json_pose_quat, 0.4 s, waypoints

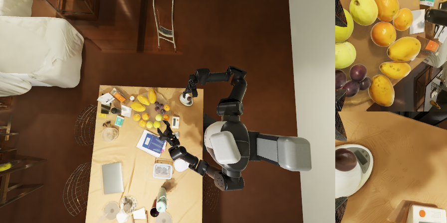R 198 -383 144, -7 40 -91, 99 17 0, 84. L 484 -110 158, 58 -62 -53, -49 -78 38, 92. Camera 413 -121 1294, 0 -10 -100, -100 -4 0
{"right": {"position": [0.198, -0.383, 0.144], "rotation": [0.159, -0.630, -0.749, -0.133], "gripper": 0.084}, "left": {"position": [0.484, -0.110, 0.158], "rotation": [0.293, 0.860, -0.155, 0.388], "gripper": 0.092}}

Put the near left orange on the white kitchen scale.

{"right": {"position": [0.198, -0.382, 0.144], "rotation": [0.158, -0.630, -0.749, -0.133], "gripper": 0.085}, "left": {"position": [0.431, -0.164, 0.115], "rotation": [0.200, 0.882, -0.260, 0.337]}}
